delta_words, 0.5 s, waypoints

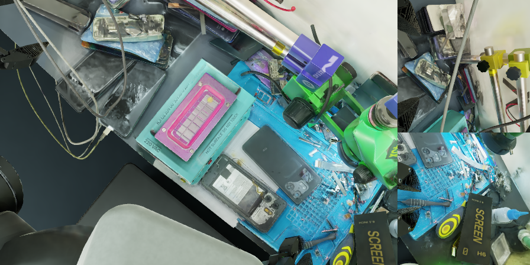R 201 1022 -63, 46 81 37, 36 21 -91, 23. L -282 887 344, 71 58 41, 50 0 -87, 92. Camera 1073, 0 99 16, 100 0 0

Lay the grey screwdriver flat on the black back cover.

R right 1 down 34 away 1 tipaway 0 close 1
